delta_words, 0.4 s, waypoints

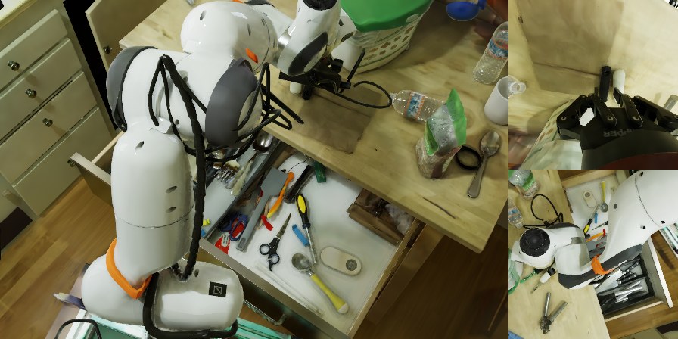R 147 984 858, 7 96 26, -96 -1 29, 42. Camera 1032, 0 86 51, 100 0 0

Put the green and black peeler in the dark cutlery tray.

R right 6 down 28 away 11 tipaway 1 tipright 1 close 1
